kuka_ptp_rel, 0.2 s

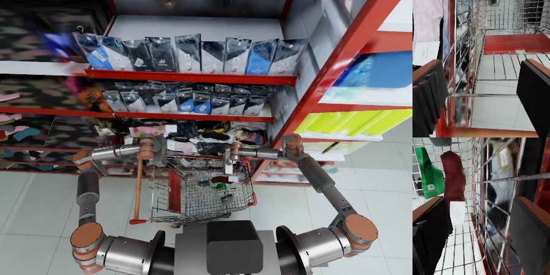R joints -20 89 -16 -54 72 55 -12, 472 -91 298, 21 9 -97, 98 -7 20, 40. L joints -148 -55 159 -118 -62 95 3, 439 265 570, 10 -9 -99, -99 0 -10, 49. Camera 25 55 1538, 48 -2 -88, -4 -100 0

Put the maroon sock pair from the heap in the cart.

R: PTP_REL {A1 0.02, A2 -0.09, A3 -0.07, A4 -0.23, A5 -0.10, A6 0.00, A7 0.23}
R: GRIP(40.5)
L: GRIP(49.8)
